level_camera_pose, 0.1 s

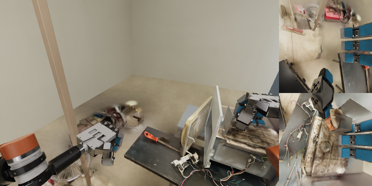R 415 345 431, -7 100 1, -72 -5 -69, 34, tips -98 -62 138, -111 -128 142, -67 -118 126, -41 -133 122. L -124 510 417, -9 99 5, 4 -5 100, 41, tips -100 64 136, -102 119 137, -74 133 135, -43 142 127. Base. Camera 624, 0 43 90, 100 -1 0
R604586358493600501428495431034t500500500i500500500m500500500r500500500 L469627354491599505504495600041t500500500i500500500m500500500r500500500 B500500500

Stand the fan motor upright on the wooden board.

R604583358493600501428496431032 Lt501500500
